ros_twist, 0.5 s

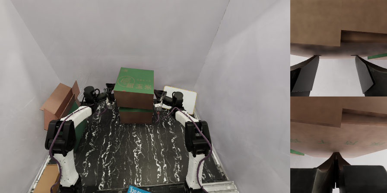R 563 -121 277, 43 90 3, -11 1 99, 0. L 563 151 290, 45 -89 -1, -2 0 -100, 76. Camera -78 -56 867, 71 0 -71, 2 -100 1

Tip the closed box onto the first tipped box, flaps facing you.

right_twist: {linear: {x: -0.001, y: -0.004, z: -0.039}, angular: {x: 0.00, y: 0.00, z: 0.00}}
right_gripper: {position: 0.000}
left_twist: {linear: {x: 0.000, y: 0.005, z: -0.050}, angular: {x: 0.00, y: 0.01, z: 0.01}}
left_gripper: {position: 0.077}
